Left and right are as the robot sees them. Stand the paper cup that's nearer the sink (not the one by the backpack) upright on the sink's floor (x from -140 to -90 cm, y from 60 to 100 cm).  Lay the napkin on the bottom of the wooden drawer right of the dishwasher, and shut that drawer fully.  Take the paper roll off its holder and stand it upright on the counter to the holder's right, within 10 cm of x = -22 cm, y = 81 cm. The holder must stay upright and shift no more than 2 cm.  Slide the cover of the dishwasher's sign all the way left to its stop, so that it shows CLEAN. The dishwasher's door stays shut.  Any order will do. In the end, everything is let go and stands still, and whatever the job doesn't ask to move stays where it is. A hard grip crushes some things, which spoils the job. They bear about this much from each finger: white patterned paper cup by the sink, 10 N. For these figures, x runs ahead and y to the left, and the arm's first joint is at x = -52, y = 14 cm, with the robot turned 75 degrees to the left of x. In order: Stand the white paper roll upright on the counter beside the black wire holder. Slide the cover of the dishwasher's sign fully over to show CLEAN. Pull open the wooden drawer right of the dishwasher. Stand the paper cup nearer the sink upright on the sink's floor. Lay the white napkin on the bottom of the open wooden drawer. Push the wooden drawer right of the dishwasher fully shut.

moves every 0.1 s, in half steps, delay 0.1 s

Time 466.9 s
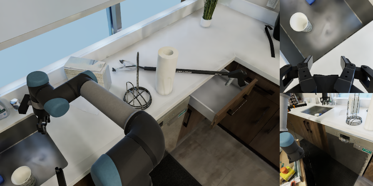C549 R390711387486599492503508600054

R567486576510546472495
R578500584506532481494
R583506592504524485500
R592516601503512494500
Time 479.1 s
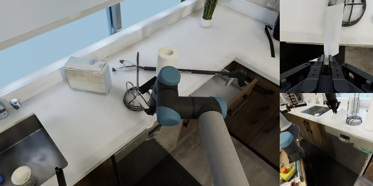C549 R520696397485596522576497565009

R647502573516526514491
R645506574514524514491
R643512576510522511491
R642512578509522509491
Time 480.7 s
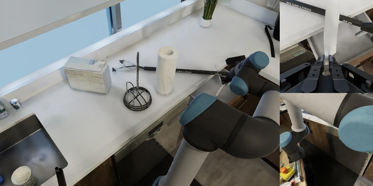C549 R621709456491590543598499522009

R575566547498508500491
R555578533500506500491
R526594515
R513600506
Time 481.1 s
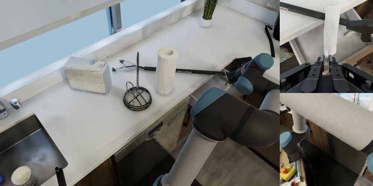C549 R632721463493590543598499518009

R502608500
R502608500
R500608502
R498604502
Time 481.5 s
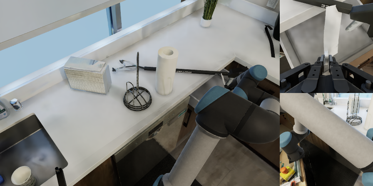C549 R632739463493590543598499518009

R486584514
R473566526
R462552535
R462550535
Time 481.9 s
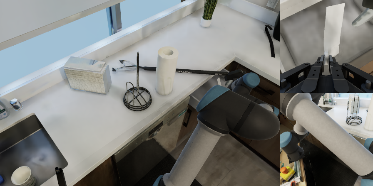C549 R628751466493590543598499517009

R464548535
R466552533
R468556531
R470558530
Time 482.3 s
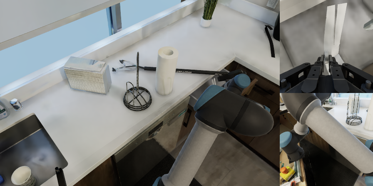C549 R622759472493590543598499517009

R472558530
R471558528
R475552524
R479546521
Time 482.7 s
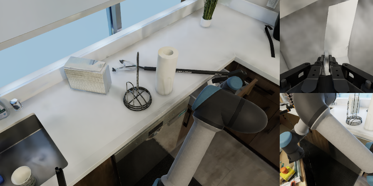C549 R618769477493590543598499517009

R484536516
R486532514
R491520509
R493512505
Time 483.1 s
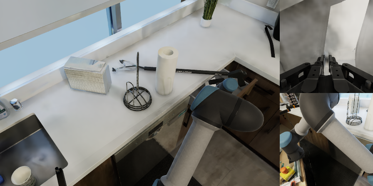C549 R616773479493590543598499517009

R496506503
R496508503
R496506503
R496508501
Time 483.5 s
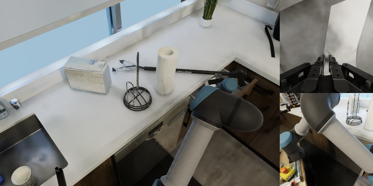C549 R615774480493590543598499517009

R498504500
hold
R500502500500500500523
R500502500500500500523
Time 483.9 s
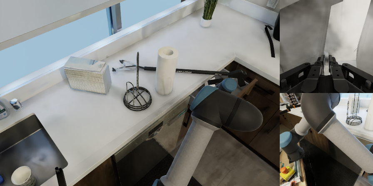C549 R615774480493590543598499517009

R500500500500500500523
R500500500500500502513
hold
hold
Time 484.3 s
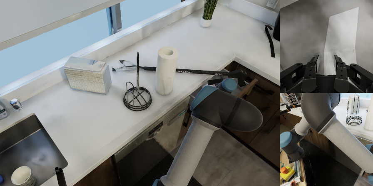C549 R615774480492590543598500518032

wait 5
R500488500
R500476500
R499444496
R499420494
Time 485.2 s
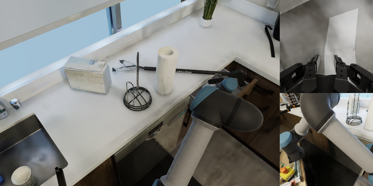C549 R615771479492590543598500517032

R496388484
R495374476
R499374464
R506384457502502500500
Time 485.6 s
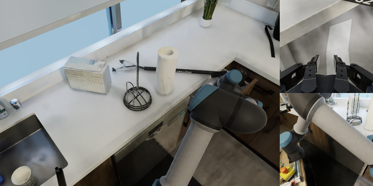C549 R615750476492590543598500517032

R531422431510508499492
R552454408516514500492
R572482390520516501485
R574486389520516501492
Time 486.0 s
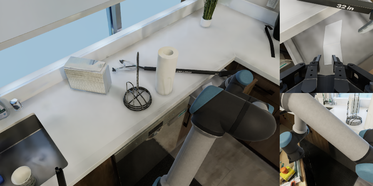C549 R623740461495586550599500510023

R576488387522516499485
R576488387522518499492
R571496394522514501485
R564504403522510501492
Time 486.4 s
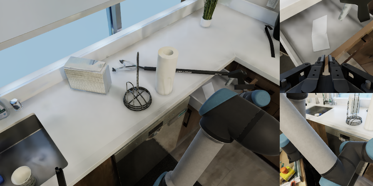C549 R637739440501579562600500499007

R536532435525492503493
R513556462527478503500
R487586492529464504500
R478600503529458502500
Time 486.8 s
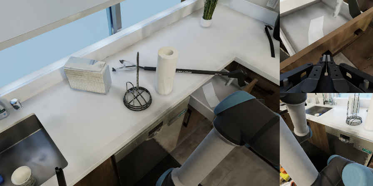C549 R641749432492567573600501510001

R472588514523464503499
R472568518518472502499
R476536519508488501499
R479520521504494499499
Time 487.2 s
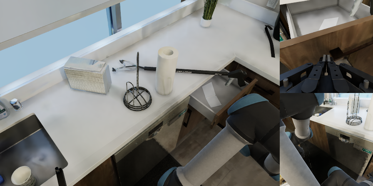C549 R636762435477558578596500528001

R488504514
R493504507
hold
hold
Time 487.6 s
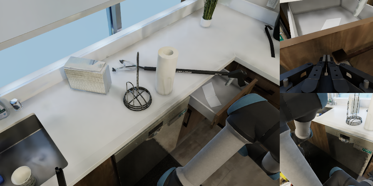C549 R635763436477558578596500528001

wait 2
R495500505
R489500510
R486500514
R486500516
R483500520
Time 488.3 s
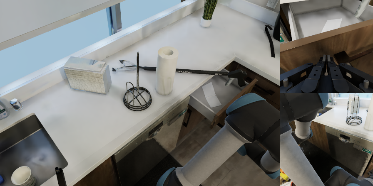C549 R633763438477558578596500529001

R479500525
R470500534
R465502541
R455502552
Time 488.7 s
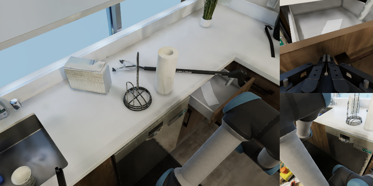C549 R628763444477558578596500528001

R447502559
R442500564
R442500564
R442502564
